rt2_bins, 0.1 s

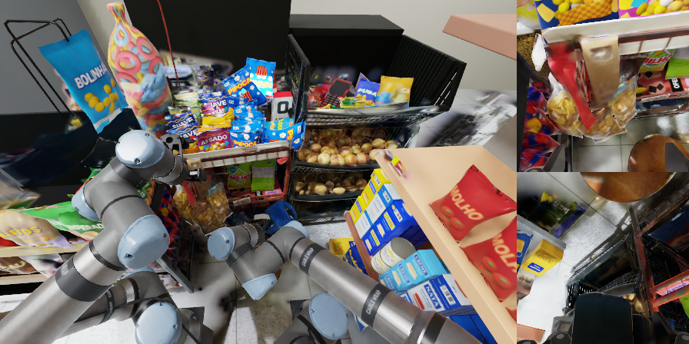R 280 -97 668, 47 -47 -75, 72 70 1, 64. L 372 178 878, 48 0 -88, 0 -100 0, 88. Camera -93 -39 1404, 68 -4 -73, -6 -100 -1

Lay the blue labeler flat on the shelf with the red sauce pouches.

0 136 124 145 128 128 124 184 128 128 128 128 128 128 0
